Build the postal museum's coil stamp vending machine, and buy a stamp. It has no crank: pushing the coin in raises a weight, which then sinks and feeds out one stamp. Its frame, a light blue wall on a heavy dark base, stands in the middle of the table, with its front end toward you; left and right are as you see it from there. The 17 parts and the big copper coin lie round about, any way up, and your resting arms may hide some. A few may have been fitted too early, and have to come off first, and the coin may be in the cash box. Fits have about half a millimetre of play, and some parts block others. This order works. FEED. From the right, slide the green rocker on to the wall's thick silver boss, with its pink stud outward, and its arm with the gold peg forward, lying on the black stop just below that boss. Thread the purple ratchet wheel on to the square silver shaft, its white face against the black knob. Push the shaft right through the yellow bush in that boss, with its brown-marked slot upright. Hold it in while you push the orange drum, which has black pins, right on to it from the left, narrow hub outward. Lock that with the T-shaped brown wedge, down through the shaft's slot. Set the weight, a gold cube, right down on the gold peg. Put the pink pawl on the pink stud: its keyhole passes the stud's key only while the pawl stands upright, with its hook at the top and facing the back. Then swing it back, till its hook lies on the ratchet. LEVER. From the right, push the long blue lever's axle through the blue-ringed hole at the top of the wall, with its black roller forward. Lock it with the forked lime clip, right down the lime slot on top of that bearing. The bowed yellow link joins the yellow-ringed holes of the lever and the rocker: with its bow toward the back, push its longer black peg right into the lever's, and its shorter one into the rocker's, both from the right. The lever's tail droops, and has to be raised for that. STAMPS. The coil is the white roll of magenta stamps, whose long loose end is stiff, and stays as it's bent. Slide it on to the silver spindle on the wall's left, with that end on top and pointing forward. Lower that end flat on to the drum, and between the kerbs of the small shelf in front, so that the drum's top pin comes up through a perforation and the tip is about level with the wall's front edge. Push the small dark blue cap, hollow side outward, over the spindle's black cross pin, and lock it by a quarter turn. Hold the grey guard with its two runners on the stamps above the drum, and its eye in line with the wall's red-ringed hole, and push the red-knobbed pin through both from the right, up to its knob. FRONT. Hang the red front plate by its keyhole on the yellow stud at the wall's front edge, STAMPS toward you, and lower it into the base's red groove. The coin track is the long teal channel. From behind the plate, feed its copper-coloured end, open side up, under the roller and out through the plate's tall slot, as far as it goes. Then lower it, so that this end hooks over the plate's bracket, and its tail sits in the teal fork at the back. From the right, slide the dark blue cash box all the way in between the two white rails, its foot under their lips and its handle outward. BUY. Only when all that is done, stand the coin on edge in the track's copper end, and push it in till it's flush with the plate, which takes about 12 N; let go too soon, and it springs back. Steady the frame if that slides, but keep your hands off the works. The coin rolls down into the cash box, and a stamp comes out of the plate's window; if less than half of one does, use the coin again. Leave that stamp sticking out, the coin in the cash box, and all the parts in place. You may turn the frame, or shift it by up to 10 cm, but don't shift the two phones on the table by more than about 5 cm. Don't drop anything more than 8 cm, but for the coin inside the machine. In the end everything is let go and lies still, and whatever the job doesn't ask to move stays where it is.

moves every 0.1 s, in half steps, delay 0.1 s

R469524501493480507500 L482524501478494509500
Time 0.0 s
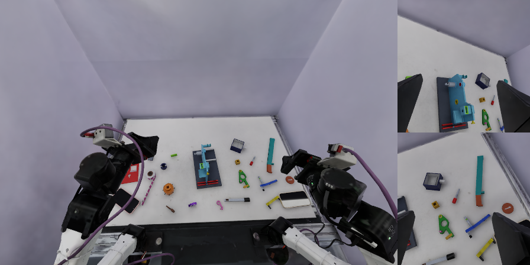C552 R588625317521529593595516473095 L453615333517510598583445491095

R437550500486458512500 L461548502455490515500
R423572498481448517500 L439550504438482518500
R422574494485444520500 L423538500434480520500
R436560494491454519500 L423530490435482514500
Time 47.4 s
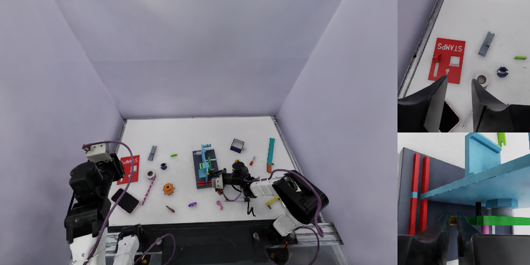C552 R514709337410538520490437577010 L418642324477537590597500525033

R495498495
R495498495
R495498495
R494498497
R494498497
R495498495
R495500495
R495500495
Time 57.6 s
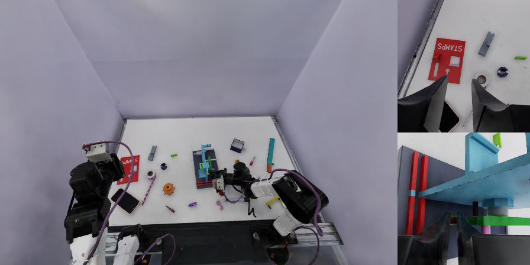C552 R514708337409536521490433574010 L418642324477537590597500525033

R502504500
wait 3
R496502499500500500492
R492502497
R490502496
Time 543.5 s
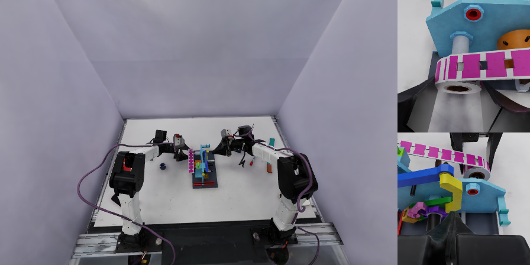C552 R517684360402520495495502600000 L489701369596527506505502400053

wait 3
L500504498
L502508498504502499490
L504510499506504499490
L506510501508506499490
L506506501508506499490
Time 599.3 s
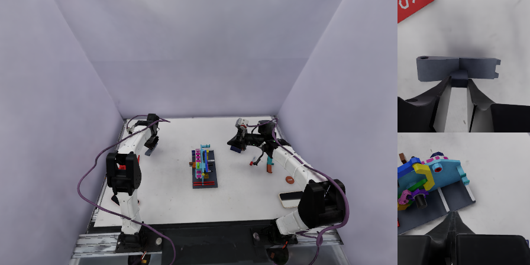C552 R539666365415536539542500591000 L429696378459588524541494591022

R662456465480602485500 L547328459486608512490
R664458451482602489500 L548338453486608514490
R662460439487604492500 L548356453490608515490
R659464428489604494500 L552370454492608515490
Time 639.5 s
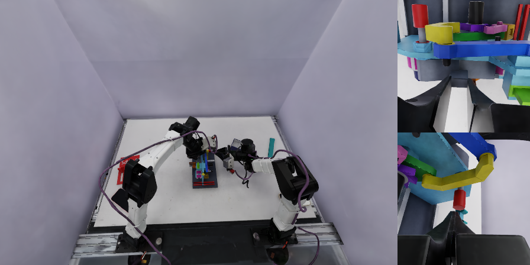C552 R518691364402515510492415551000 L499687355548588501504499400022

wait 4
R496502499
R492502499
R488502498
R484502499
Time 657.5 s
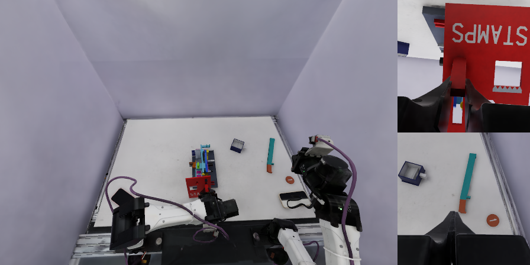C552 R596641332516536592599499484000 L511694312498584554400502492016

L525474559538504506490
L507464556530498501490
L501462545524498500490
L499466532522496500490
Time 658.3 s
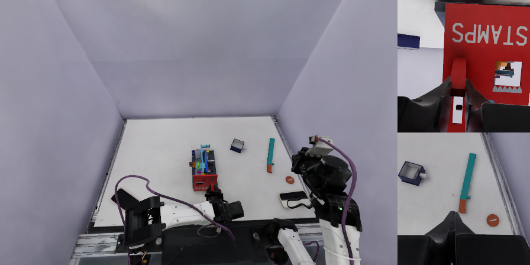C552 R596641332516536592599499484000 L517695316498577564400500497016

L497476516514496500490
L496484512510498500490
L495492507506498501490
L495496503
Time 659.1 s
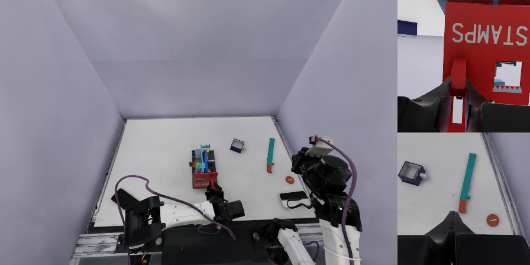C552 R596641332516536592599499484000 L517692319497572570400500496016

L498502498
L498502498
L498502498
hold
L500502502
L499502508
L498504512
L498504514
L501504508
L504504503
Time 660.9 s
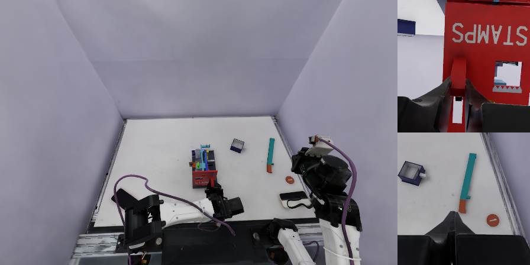C552 R596641332516536592599499484000 L517691321497572570400500496016

L496506497
L496504497
L496504497
hold
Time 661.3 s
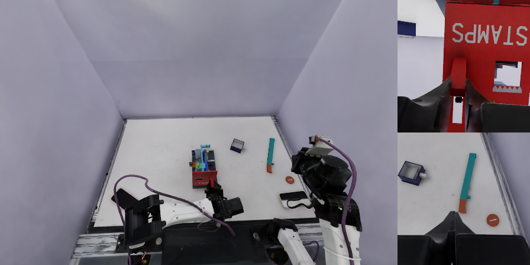C552 R596641332516536592599499484000 L517692321497572569400500496016

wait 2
L500500502
L499498504
L499498504
L499498506
L501498508
L500498510
L501498508
L501498506
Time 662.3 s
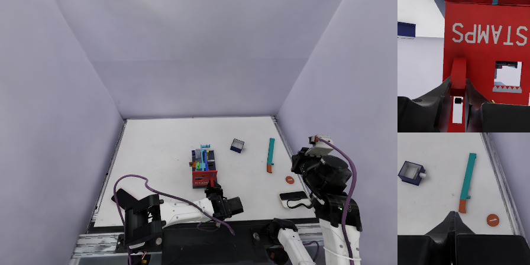C552 R596641332516536592599499484000 L516692321497572569400499496016

L501498506
L501498506
L501498506
L501498506
L501498504
hold
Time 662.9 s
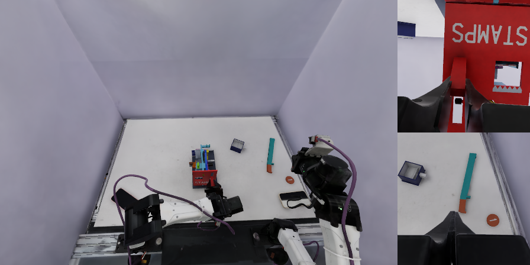C552 R596641332516536592599499484000 L516692322497572569400499496016

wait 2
L502498502
L501498506
L501498508
L500498512
L500498510
L501498508
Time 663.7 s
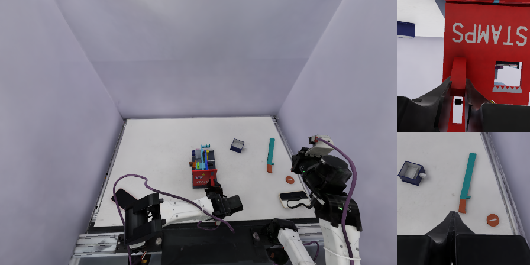C552 R596641332516536592599499484000 L516692323497572569400499496016

L501498504
hold
hold
hold
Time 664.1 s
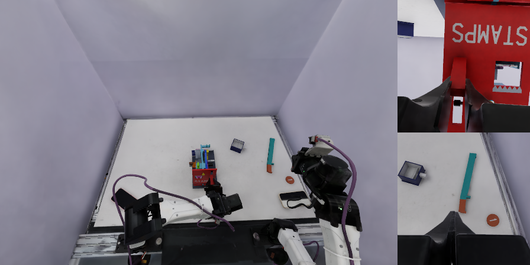C552 R596641332516536592599499484000 L516692324497572569400499496016

hold
L502498500
L500498500
L499496504502500500490
L499494506504498501490
L499494506
L499494508
L499494508
L499494508
L499494508
L499494508
L499494508
L499494506
L499494506
L499496506
L502498500502500498490
L505500497
L505500495
L505500495
L505500495
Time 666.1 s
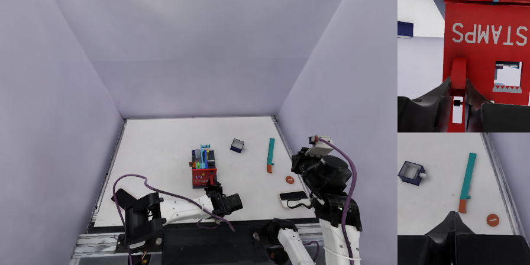C552 R596641332516536592599499484000 L516692324496572569400499495016

L505500495
L505500495
L503500494
L503500494
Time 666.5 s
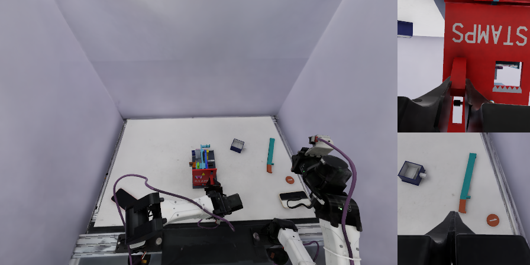C552 R596641332516536592599499484000 L516692324496572569400499495016

L503500494
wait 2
L502502498
L502504498
L503508496
L503510496500502498490
L503512496
L503516496
L498520498
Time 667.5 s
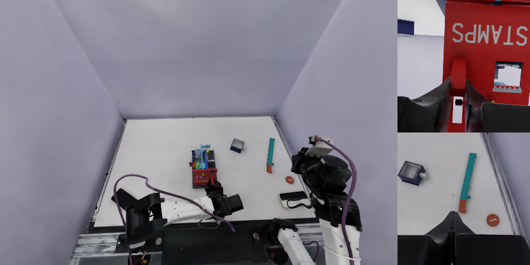C552 R596641332516536592599499484000 L517692324497571570400500495016

L498526498
L498526498
L498524498
L498524498
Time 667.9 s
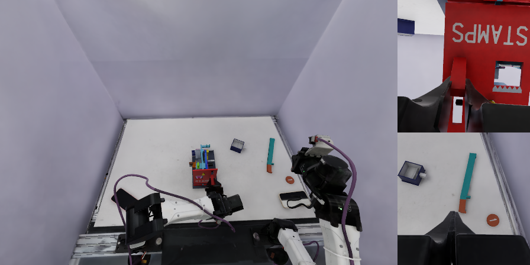C552 R596641332516536592599499484000 L517692324497571570400500495016

L496524497
L496524497
L496524497
L498522498
L497518495495502503490
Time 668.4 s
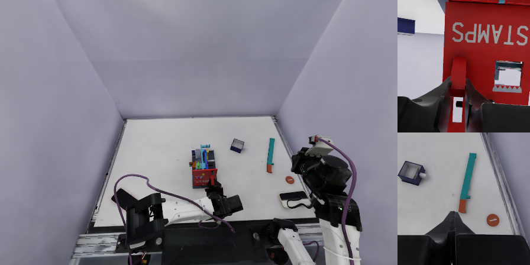C552 R596641332516536592599499484000 L517693324498570571400501495016

L500500500500500500490
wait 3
L498500500
L496500499
L494500497498502502490
L492498497
L494500497
L495500495
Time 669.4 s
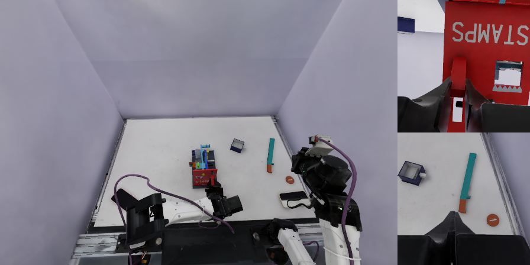C552 R596641332516536592599499484000 L517693324498569572400502495016

L495500495
L495498495
L495498495
L494498497
L495498495
L495498495
L493498495
L491496494
L491494492495504503490
L491492492495504505490
L491492492495504505490
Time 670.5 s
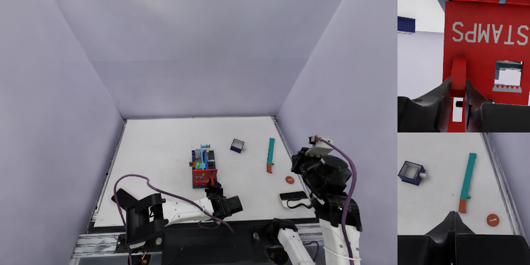C552 R596641332516536592599499484000 L517693324498569572400502496016

L491492492495502503490
L491492492495502503490
L489492492495502505490
L489492494495502505490
L491492494495502503490
L493492495
L493492495
L494492497
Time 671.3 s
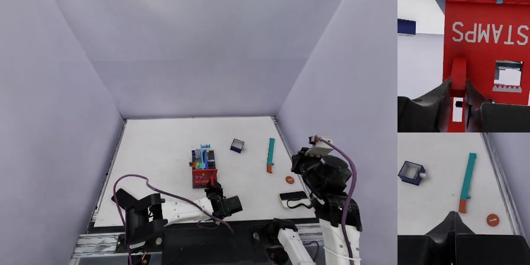C552 R596641332516536592599499484000 L517693323498570571400500497016

L494494499
L496498499
hold
hold
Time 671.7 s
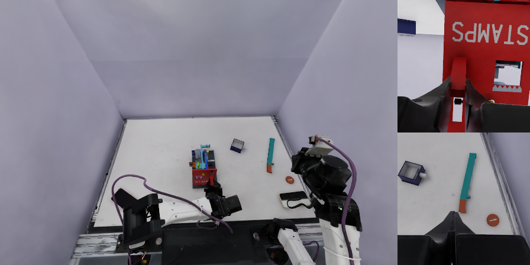C552 R596641332516536592599499484000 L516692323498571571400500497016

hold
L498504502504496501490
L498504502506496501490
L498506502506494501490
L498506502506494501490
L498506502506494501490
L497506504506494501490
L497506504506494501490
L498506502506496501490
L498506502506496501490
L498506502506496503490
L498506502506496503490
L497506506506496503490
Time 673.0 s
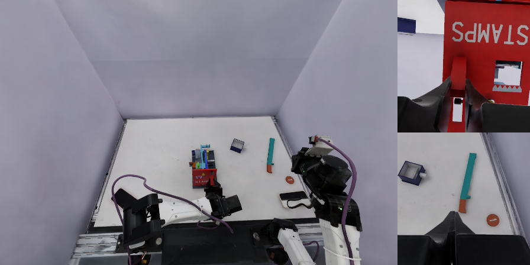C552 R596641332516536592599499484000 L516692323498571571400501497016

L495506507506496503490
L495506507506496503490
L495506507504496503490
L495506507504496503490
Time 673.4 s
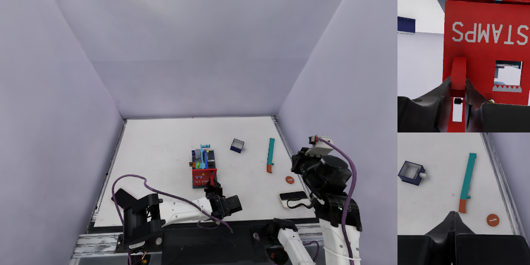C552 R596641332516536592599499484000 L516692323498570571400502496016

L495506507503496505490
L495506505503496505490
L495506507503496505490
L497506506
L501504504
L504502501
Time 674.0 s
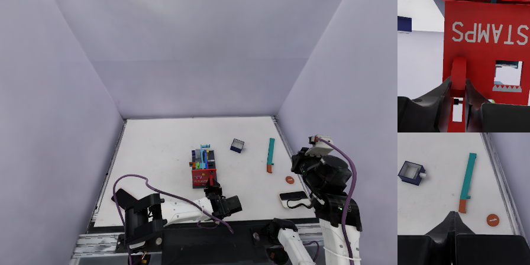C552 R596641332516536592599499484000 L516692324496569572400500495016

L504502501
L504502501
L504502501
L504502501
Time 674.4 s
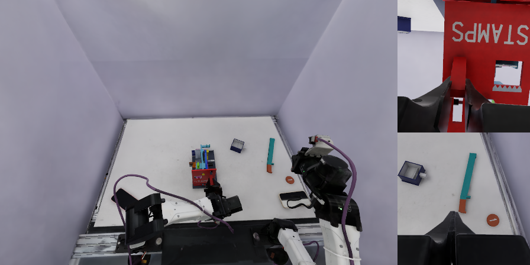C552 R596641332516536592599499484000 L516692324496569572400500494016

L504500501
hold
hold
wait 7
L504502501
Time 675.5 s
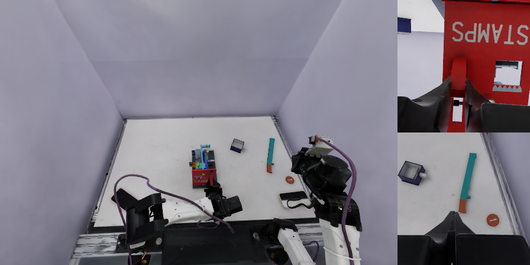C552 R596641332516536592599499484000 L516693324495569572400499494016

hold
L502504500
L502504500
L502506498
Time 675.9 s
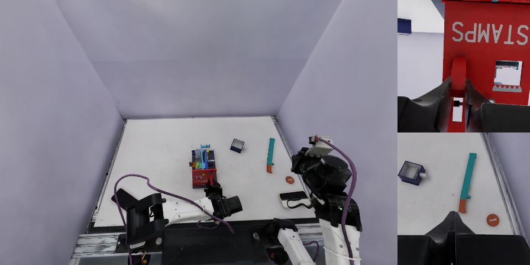C552 R596641332516536592599499484000 L516693324495569572400498495016

L504506499
L504508499
L504508499
L504508499
L504510499
L502512498
L502512498
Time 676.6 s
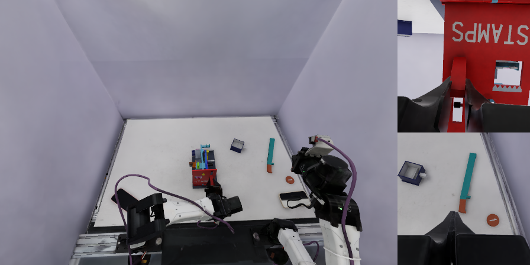C552 R596641332516536592599499484000 L516694324495569572400497495016

L502512498
L502512498
L502512498
L502510498
L500510500
L500504500501498494490
L500504498501500494490
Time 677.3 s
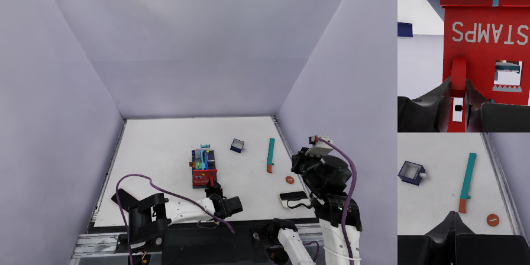C552 R596641332516536592599499484000 L516695324494569572400497496016

L500504498501500494490
hold
L500504500499500494490
L500504500497500493490
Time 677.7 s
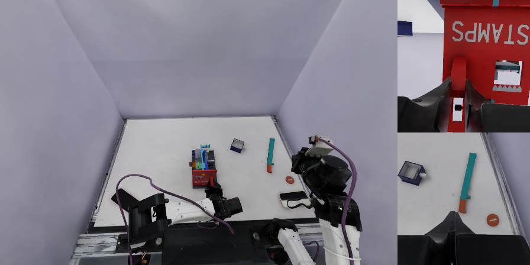C552 R596641332516536592599499484000 L516695324495568573400497496016

L500504498497500495490
L500504498497500495490
L500504500497500495490
L502502498497500493490
L502502498497500491490
L502500498497500491490
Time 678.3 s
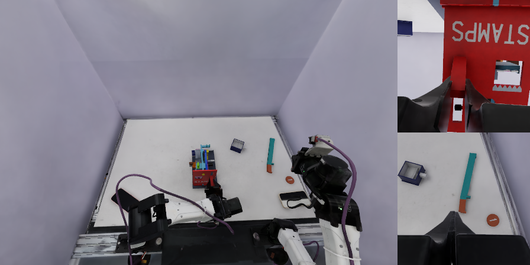C552 R596641332516536592599499484000 L516695324495567574400497496016

L502500498496500489490
L502500498496498489490
L502500498495498491490
L502500498495498491490
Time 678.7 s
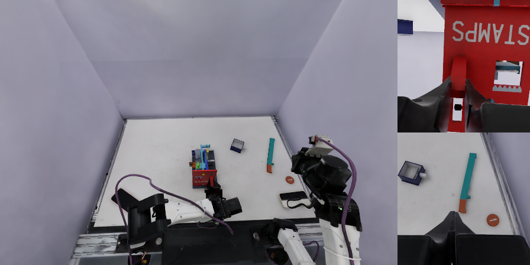C552 R596641332516536592599499484000 L516695324496567574400498496016

L502500498495498491490
L502500498495498491490
L502498498497498491490
L500496498
L500494498
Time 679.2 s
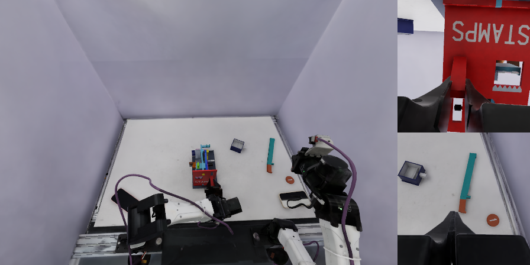C552 R596641332516536592599499484000 L516695324497567574400500496016

L500494498
L500496498
L500494498
L500496498
L498496498
L498496498
L498496498
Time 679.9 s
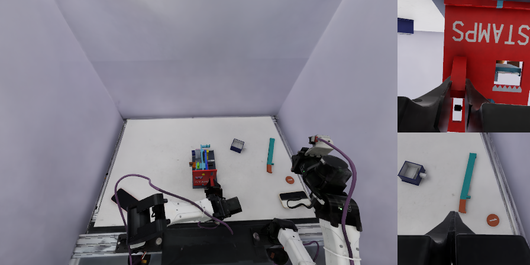C552 R596641332516536592599499484000 L516695324497568573400501495016

L498496498
L498496498
L498496498
L498498500
L498500502
L498500502502498500514
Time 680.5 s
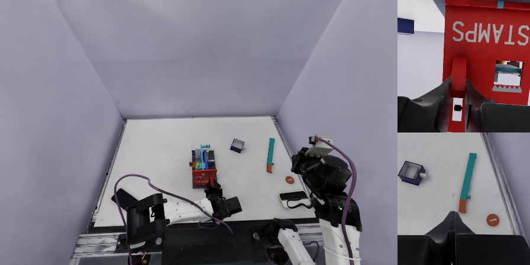C552 R596641332516536592599499484000 L517695324498568573400502495016

L498500502502498500505
hold
L497500504505502509495
L497500506504504513500
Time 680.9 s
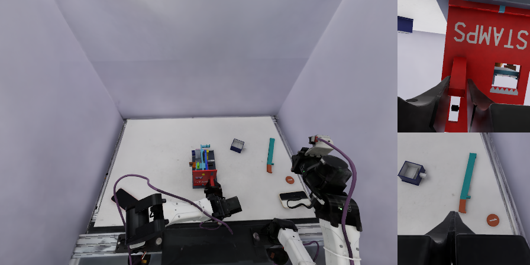C552 R596641332516536592599499484000 L517695323499570572401507492021

L497500506504506513500
L497500506504506513500
L497500506504504511500
L497500506505502509500
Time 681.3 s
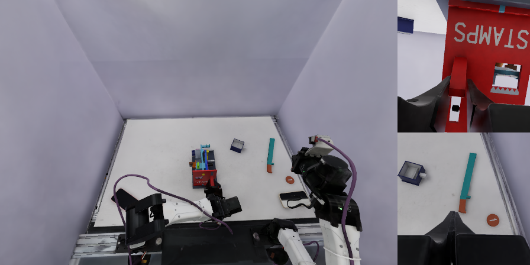C552 R596641332516536592599499484000 L517695323499570572400506493021

L495494495505502509500
L492490485502502511500
L496482473501502508500
L497472465
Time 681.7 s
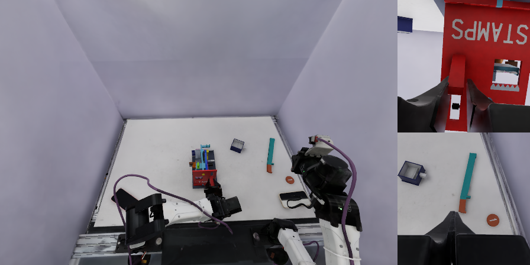C552 R596641332516536592599499484000 L516694324497568573400502494021

L501462458500500500500
L505452456501496494500
L505454468502496490500
L503462480502494488500
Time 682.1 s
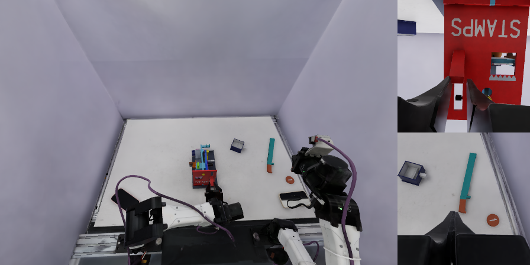C552 R596641332516536592599499484000 L516692318496569573400498497021

L500472490502494490500
L501478494502496490500
L505478495502496490500
L507478495502498490500
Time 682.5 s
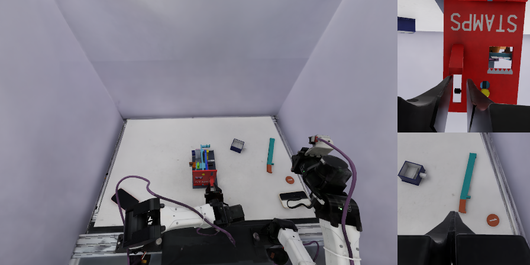C552 R596641332516536592599499484000 L516690317495569572400498496021

L507480495502498490500
L505484495501498492500
L502492498
hold
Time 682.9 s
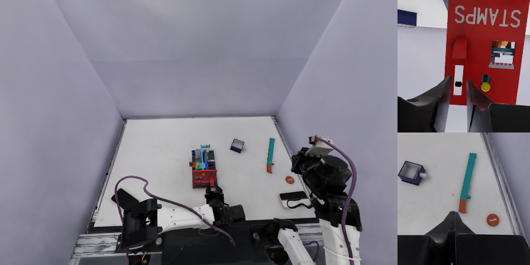C552 R596641332516536592599499484000 L517688316498568573400503494021

hold
hold
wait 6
R511510530498504502514
R523522560497508504510
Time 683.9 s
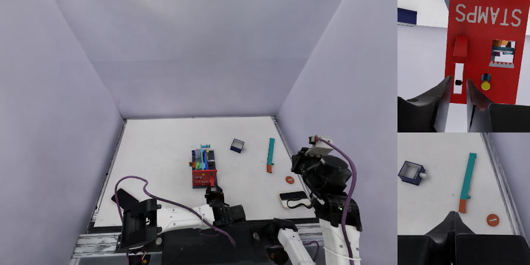C552 R596641332516536592599499484001 L517687316498568573400503494021

R533556596491512507520
R538586616487514508509
R542614616482518509518
R545622609483522507511
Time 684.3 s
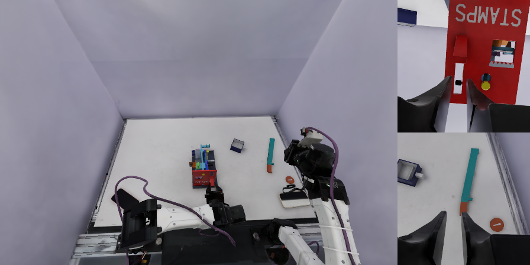C552 R599652345516546587598500482022 L517687316498568573400503494021

R545626596485522506518
R545624584489524504511
R545632572489522504518
R545642562487524504511
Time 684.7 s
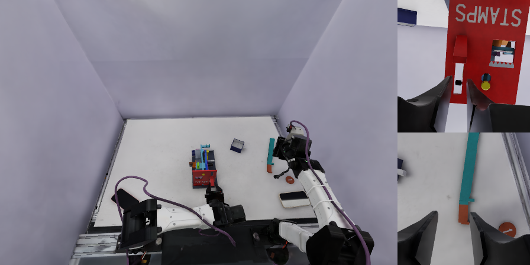C552 R603677359519561577597501476042 L517687316498568573400503494021

R541638549487522504508
R536632538489520502500
R535606532492516501500
R536584530496512499500
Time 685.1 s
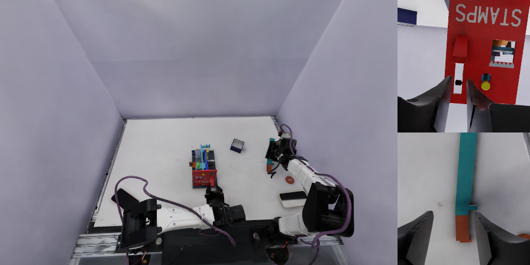C552 R606701365521571567595500470051 L517687316498568573400503494021

R531544523500510498500
R524512516505508497500
R518490511507508497500
R517486509507508497500
